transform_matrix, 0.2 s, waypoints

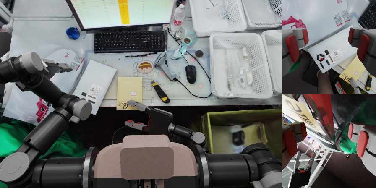R 271 80 0, 38 83 -40, -86 16 -49, 106. L 430 411 197, 32 0 -95, 60 -77 21, 105. Camera 84 12 1121, 26 -1 -97, -2 -100 0
right matrix: 0.339 -0.859 0.383 0.271 -0.533 0.160 0.831 0.080 -0.776 -0.486 -0.404 0.000; gripper: 0.106
left matrix: 0.733 0.598 0.323 0.430 0.633 -0.774 -0.003 0.411 0.248 0.206 -0.946 0.197; gripper: 0.105

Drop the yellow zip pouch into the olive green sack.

right matrix: 0.346 -0.859 0.376 0.265 -0.533 0.151 0.833 0.079 -0.772 -0.489 -0.406 -0.009
left matrix: 0.733 0.598 0.323 0.430 0.633 -0.774 -0.003 0.411 0.249 0.207 -0.946 0.197; gripper: 0.103
